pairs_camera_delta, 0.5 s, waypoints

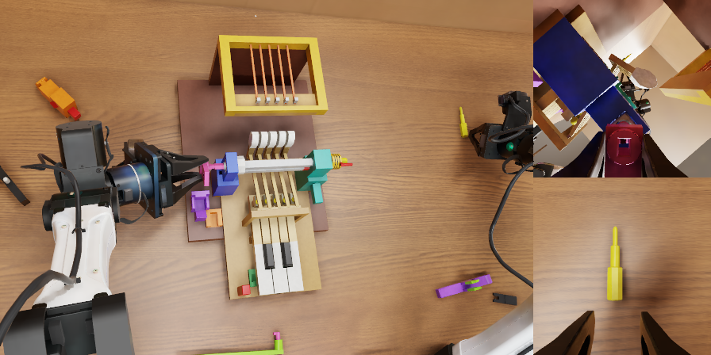R 452 -89 996, -21 -26 94, 97 3 23, 33. L -109 -15 749, 79 -21 58, 7 -90 -42, 24. Camera 860, 23 -28 -93

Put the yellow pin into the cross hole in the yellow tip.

R: position x=+1 y=+0 z=+0 rotation rx=-0.1 ry=+0.0 rz=-0.8 grip=-1 | L: position x=+9 y=-1 z=+4 rotation rx=-0.3 ry=-0.8 rz=-0.2 grip=-24
